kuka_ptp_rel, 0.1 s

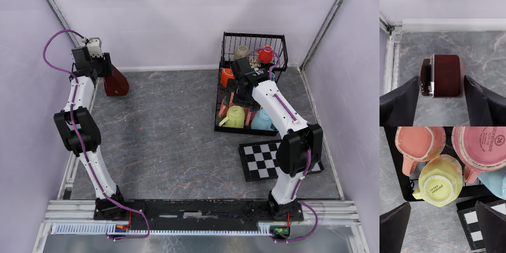R joints 20 104 98 -62 12 31, 382 -182 179, 43 -6 -90, -21 -98 -4, 87. L joints 13 123 109 -17 11 7, 597 414 189, 86 0 -51, 0 -100 0, 57. Camera -154 -20 965, 49 5 -87, 1 -100 -5

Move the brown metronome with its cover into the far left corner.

L: PTP_REL {A1 0.00, A2 -0.04, A3 0.01, A4 0.10, A5 0.04, A6 -0.05}
L: GRIP(15.8)
